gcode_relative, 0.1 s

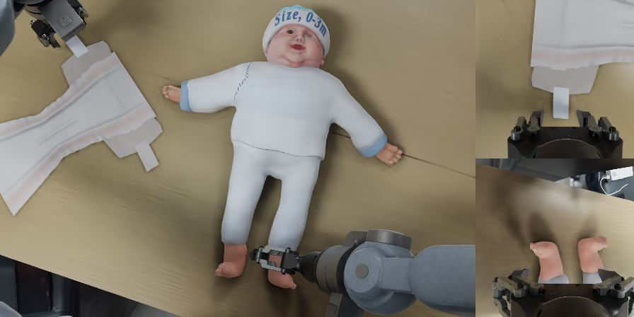R 229 -23 48, -2 42 -91, -7 90 42, 103. L 520 478 25, 6 9 -99, -84 54 0, 52. Camera 175 31 1090, 20 6 -98, 30 -95 0

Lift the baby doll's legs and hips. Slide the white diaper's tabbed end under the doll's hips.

T1 G91 G1 X-0.5 Y10.4 Z-0.6 A-0.5 B-0.1 C0.0 S103.2
T2 G91 G1 X-0.3 Y-0.9 Z-4.3 A0.0 B0.0 C0.0 S50.5
